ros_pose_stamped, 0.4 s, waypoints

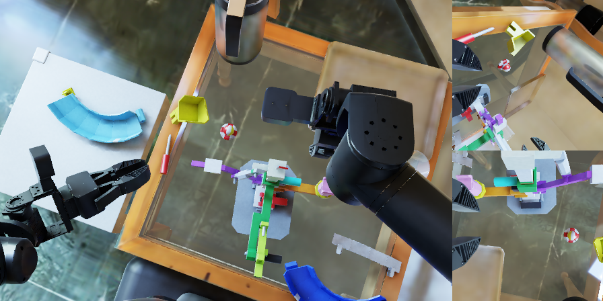R 407 -84 206, 0 5 -100, 99 15 1, 31. L 260 221 110, 68 -67 -29, -37 -66 65, 19. Camera 172 16 1086, 18 6 -98, 31 -95 0
right_pose: {position: {x: 0.4071, y: -0.0840, z: 0.2056}, orientation: {x: -0.650, y: -0.759, z: -0.018, w: 0.016}}
right_gripper: {position: 0.0309}
left_pose: {position: {x: 0.2598, y: 0.2213, z: 0.1103}, orientation: {x: 0.802, y: -0.010, z: 0.431, w: 0.414}}
left_gripper: {position: 0.0191}

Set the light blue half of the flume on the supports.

right_pose: {position: {x: 0.4071, y: -0.0839, z: 0.2056}, orientation: {x: -0.650, y: -0.759, z: -0.018, w: 0.016}}
right_gripper: {position: 0.0315}
left_pose: {position: {x: 0.2648, y: 0.2592, z: 0.0918}, orientation: {x: 0.836, y: -0.192, z: 0.423, w: 0.293}}
left_gripper: {position: 0.0195}
